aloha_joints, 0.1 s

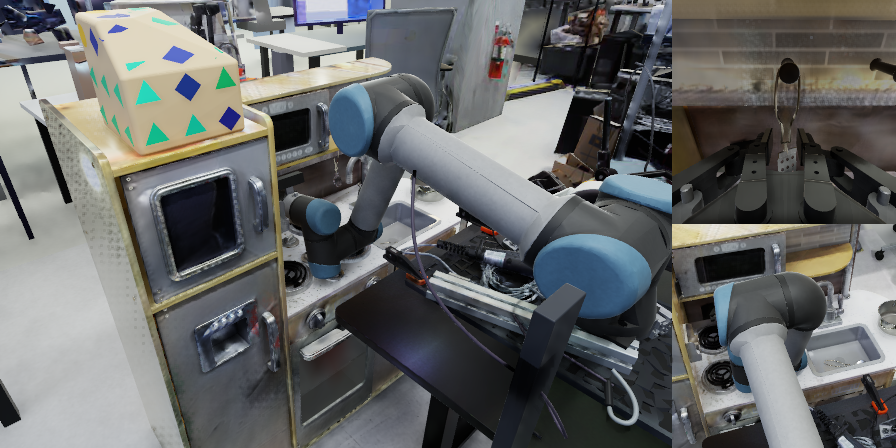R joints -176 -13 83 -237 -94 1, 802 173 127, 97 0 -22, 0 -100 0, 26. Camera -151 709 703, 65 -55 -52, -64 -77 0
[-3.072, -0.230, 1.450, -4.132, -1.639, 0.016, 0.30]

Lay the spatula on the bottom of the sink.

[-3.076, -0.219, 1.418, -4.111, -1.635, 0.015, 0.00]
